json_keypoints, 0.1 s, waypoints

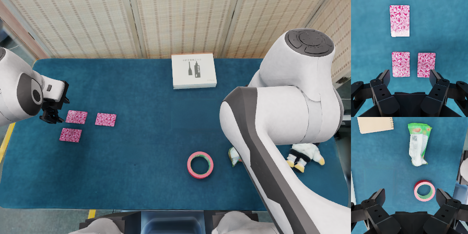R 328 -252 302, -2 0 -100, -100 -2 2, 85. L 461 379 155, 0 0 -100, -99 15 0, 68. Camera 127 -46 882, 36 0 -93, -5 -100 -2
{"right": {"points": [330.3, -251.4, 422.3, 380.1, -250.7, 301.2, 275.2, -252.3, 303.5]}, "left": {"points": [460.7, 379.8, 275.0, 417.5, 386.0, 154.8, 504.7, 372.7, 155.2]}}

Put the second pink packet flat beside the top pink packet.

{"left": {"points": [462.7, 379.4, 275.1, 419.2, 386.3, 155.1, 506.3, 372.9, 155.0]}}
